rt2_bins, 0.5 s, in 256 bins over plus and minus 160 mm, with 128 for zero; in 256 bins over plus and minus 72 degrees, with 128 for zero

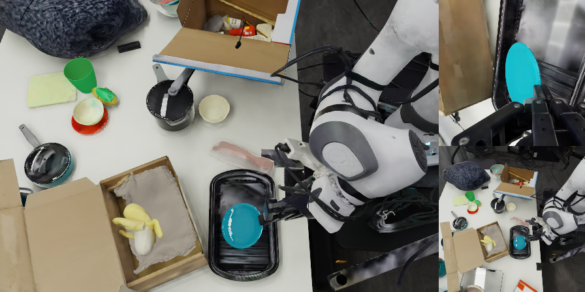R 378 271 76, 62 12 -78, -75 -20 -63, 3. Camera 438 498 854, 6 -46 -89, -100 -7 -3

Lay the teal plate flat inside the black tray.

0 129 134 124 128 129 130 254
